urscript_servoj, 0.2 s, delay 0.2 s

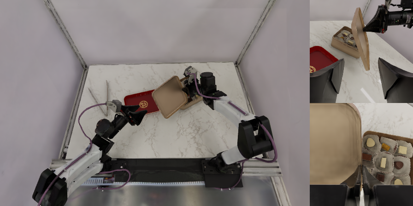R joints 17 86 56 0 -20 -13, 396 -126 180, 67 58 -46, 66 -75 1, 2. L joints -30 43 11 40 12 -24, 237 109 239, 73 -67 14, -66 -64 39, 60. Camera -164 13 974, 51 3 -86, 0 -100 -3
servoj([0.2917, 1.5067, 0.9796, -0.0014, -0.3489, -0.2253]) # right
rq_move(250) # right
servoj([-0.5311, 0.7563, 0.1894, 0.7056, 0.2097, -0.4235]) # left
rq_move(78) # left

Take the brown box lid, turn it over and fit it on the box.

servoj([0.3625, 1.5523, 1.0880, 0.1649, -0.3862, -0.1286]) # right
rq_move(255) # right
rq_move(74) # left
